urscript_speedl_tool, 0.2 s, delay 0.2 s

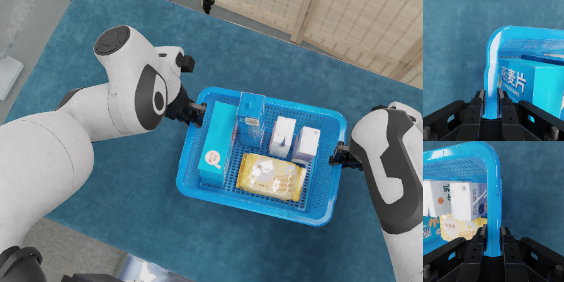R 283 897 236, -38 92 11, 89 39 -22, 16. L -43 911 337, 37 93 -9, 90 -38 -22, 16. Camera 1090, 0 95 30, 100 0 0

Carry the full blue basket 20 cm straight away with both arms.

speedl(in_tool([0.125, 0.024, 0.010, 0.00, 0.00, 0.00]), a=5) # right
rq_move(255) # right
speedl(in_tool([0.125, 0.012, 0.023, 0.00, 0.00, 0.00]), a=5) # left
rq_move(255) # left
